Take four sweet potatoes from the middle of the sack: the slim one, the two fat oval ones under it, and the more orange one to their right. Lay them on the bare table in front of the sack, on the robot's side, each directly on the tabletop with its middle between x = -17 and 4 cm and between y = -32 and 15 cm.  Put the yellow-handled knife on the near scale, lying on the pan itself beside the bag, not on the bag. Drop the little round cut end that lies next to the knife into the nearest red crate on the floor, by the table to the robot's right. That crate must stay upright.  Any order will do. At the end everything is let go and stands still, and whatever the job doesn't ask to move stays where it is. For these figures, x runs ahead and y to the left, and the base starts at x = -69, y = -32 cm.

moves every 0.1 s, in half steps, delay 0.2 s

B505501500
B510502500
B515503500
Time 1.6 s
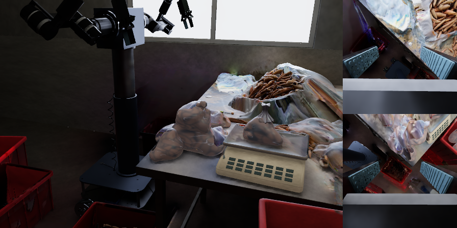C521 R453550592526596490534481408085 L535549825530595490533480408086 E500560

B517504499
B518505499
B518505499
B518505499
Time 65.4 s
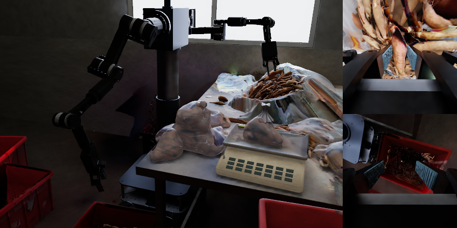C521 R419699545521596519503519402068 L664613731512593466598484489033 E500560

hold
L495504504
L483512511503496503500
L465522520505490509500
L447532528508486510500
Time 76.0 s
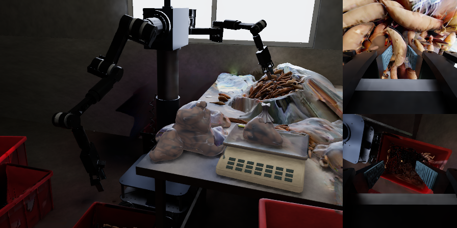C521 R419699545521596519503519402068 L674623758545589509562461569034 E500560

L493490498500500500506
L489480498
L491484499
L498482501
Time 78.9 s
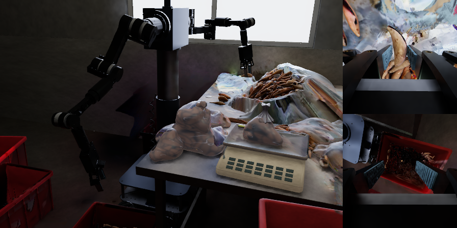C521 R418699545521596519503519402068 L628627778514599502584487553033 E500560

L393516528496508519500
L435508516498504511500
L477504507
L494502502
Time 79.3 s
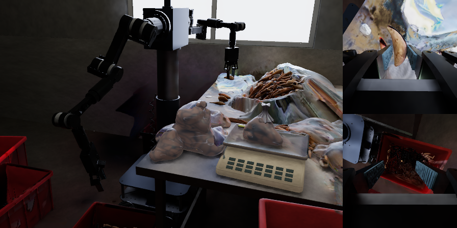C521 R419699545521596519503519402068 L605631785500600500588500547033 E500560

hold
hold
hold
L500512500500500500509
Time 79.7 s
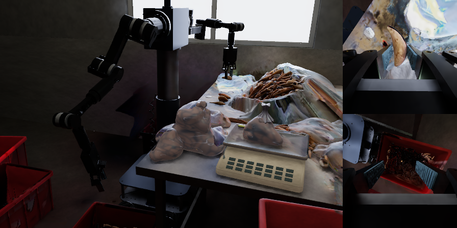C521 R419699545521596519503519402068 L604631785500600500588500547033 E500560

L500524500
L500528500
L500528500
L500528500
L500526500
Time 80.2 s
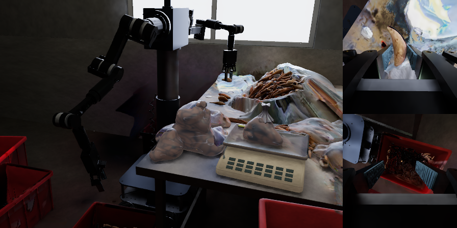C521 R419699545521596519503519402068 L604636786500600500588500548033 E500560

L500526500
L500526500
L500526500
L500526500
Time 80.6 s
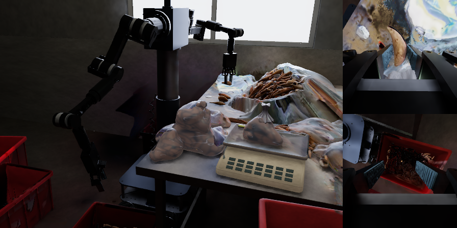C521 R419699545521596519503519402068 L604642786500600500588500547033 E500560

L500528500
L500528500
L498528501502498499500
L500528500
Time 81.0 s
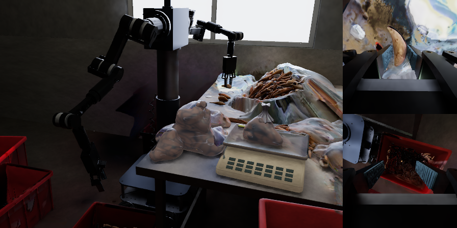C521 R419699545521596519503519402068 L604648786500600500588500547033 E500560

L500528500
L500524500
L500524500
L500526500
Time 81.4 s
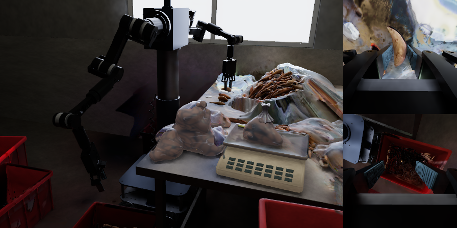C521 R419699545521596519503519402068 L604654786500600501588499548033 E500560

L498522501
L498518501
L500516500
L500512500
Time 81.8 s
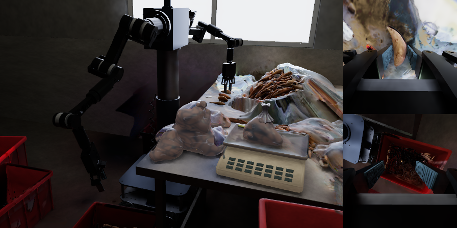C521 R419699545521596519503519402068 L604659786500600501588499548033 E500560

L499510498
L499506498500500500516
L500502500500500500516
L501500502500500500512
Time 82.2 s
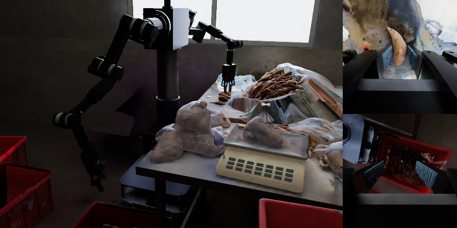C521 R419699545521596519503519402068 L604661786500600501588499548036 E500560

hold
hold
hold
hold
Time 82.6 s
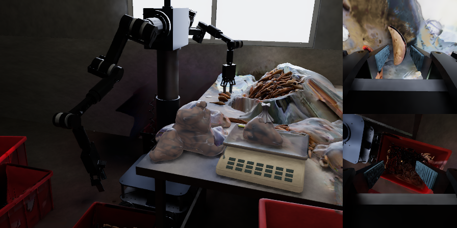C521 R419699545521596519503519402068 L604661786500600501588499548047 E500560

L500488500
L500476500
L500472500
L500472500
L502472499
L502472499500500500533
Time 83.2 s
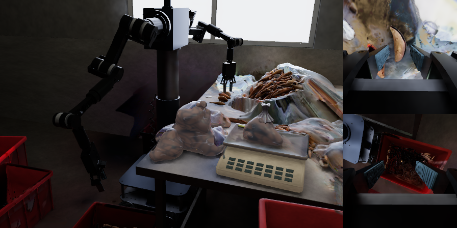C521 R419699545521596519503519402068 L604655785500600501588500548047 E500560

L500472500500500500533
L500474500500500500525
L501472502500500500508
L500474500
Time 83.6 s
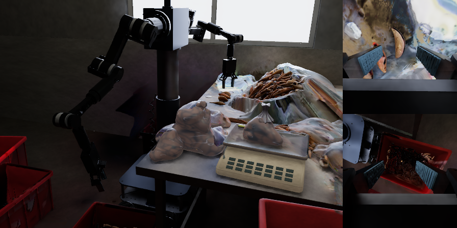C521 R419699545521596519503519402068 L604650785500600501588500548079 E500560

L500476500
L500474500
L502472499
L500472500
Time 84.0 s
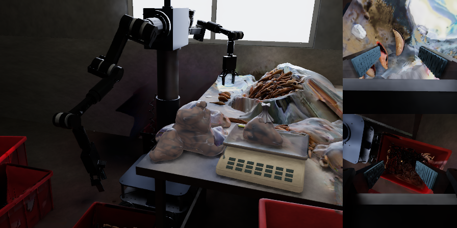C521 R419699545521596519503519402068 L604644785500600501588500548080 E500560

L501474502
L500486500
hold
hold
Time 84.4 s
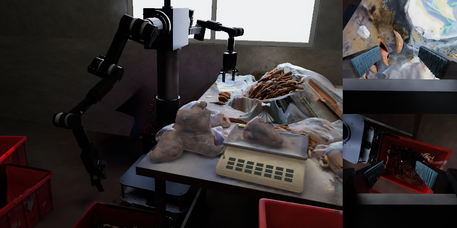C521 R419699545521596519503519402068 L604639785500600501588500548080 E500560

hold
hold
hold
hold
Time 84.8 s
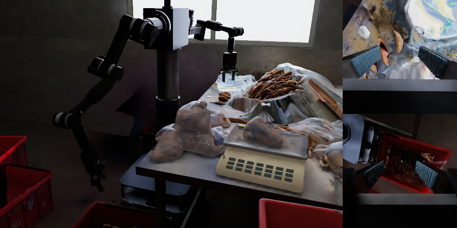C521 R419699545521596519503519402068 L604639785500600501588500548080 E500560

hold
hold
hold
hold
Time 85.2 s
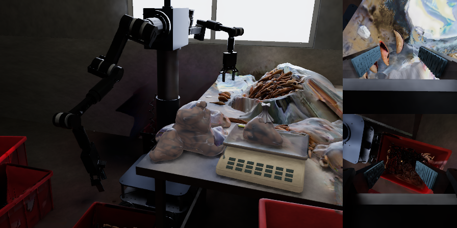C521 R419699545521596519503519402068 L604639785500600501588500548080 E500560

hold
hold
hold
hold
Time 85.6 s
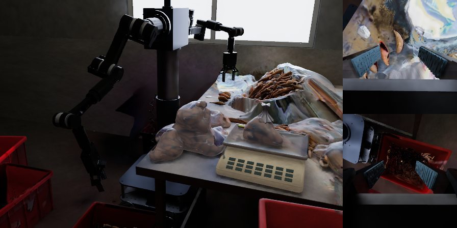C521 R419699545521596519503519402068 L604639785500600501588500548080 E500560

done
